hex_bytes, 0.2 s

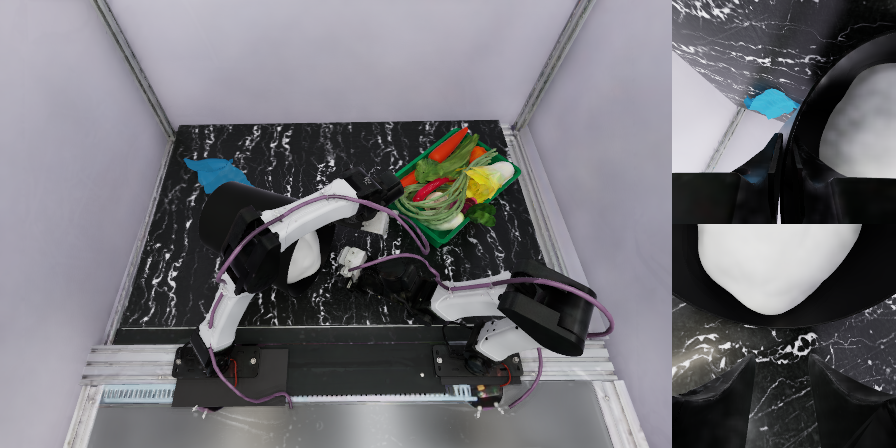R 0 851 384, -80 31 50, 43 -27 86, 43. L -39 799 524, -28 84 46, -23 41 -88, 8. Camera 936, -2 86 52, 100 2 0

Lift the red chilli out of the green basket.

80F83E7577CD7BF8917FA7937AF78D7F48867ABFFF
